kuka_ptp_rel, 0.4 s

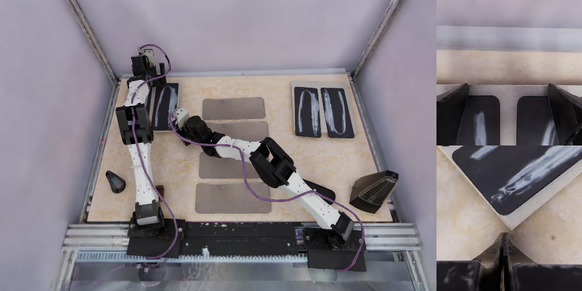R joints 56 156 122 12 0 -1, 400 284 18, 52 77 -38, 83 -56 0, 0. L joints 13 154 134 -16 5 4, 674 441 40, 80 8 -59, 10 -99 0, 90. Camera -190 39 984, 48 7 -87, 7 -100 -4

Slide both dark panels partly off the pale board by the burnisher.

R: PTP_REL {A1 0.03, A2 0.10, A3 0.23, A4 -0.09, A5 0.20, A6 0.11}
L: PTP_REL {A1 -0.06, A2 1.34, A3 3.26, A4 -1.27, A5 -0.18, A6 -0.03}
L: GRIP(90.0)
